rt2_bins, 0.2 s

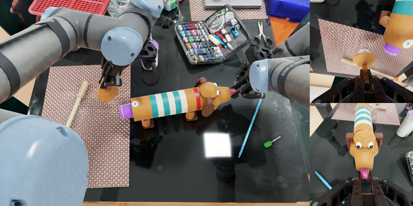R 461 -235 76, -10 57 -82, 98 19 0, 20. L 461 169 132, -14 47 -87, -96 -28 1, 15. Camera 1 -7 854, 48 3 -88, 1 -100 -2

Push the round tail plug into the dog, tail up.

0 128 128 128 128 128 128 255 108 139 134 82 116 126 255
